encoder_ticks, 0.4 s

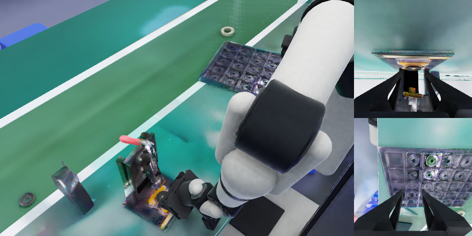R joints -73 89 -106 -133 -18 22 -47, 215 -256 112, 0 0 -100, 96 28 0, 44. L joints -52 88 -115 -109 -99 29 -19, 233 365 40, 63 10 -77, -16 99 -1, 51. Camera -41 650 762, 44 -52 -73, -76 -65 0
1215,3060,838,534,1847,2295,1512,44,1454,3053,742,805,925,2373,1826,51

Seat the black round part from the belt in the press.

1215,3060,838,534,1847,2295,1512,43,1333,3242,679,674,842,2269,1855,52
